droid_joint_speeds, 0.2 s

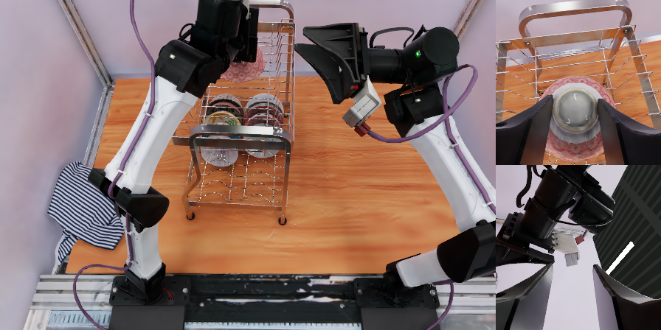R joints 18 82 87 24 -74 -81, 296 -48 542, -6 99 13, -31 -15 94, 41. L joints -36 108 139 -53 -23 -8, 431 73 438, 92 -18 -35, -20 -98 -1, 50. Camera -189 30 962, 51 3 -86, 1 -100 -3

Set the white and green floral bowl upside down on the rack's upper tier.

[0.00, 0.00, 0.00, 0.00, 0.00, 0.00, 0.51, -0.01, -0.03, -0.07, 0.05, -0.03, -0.01, 0.91]
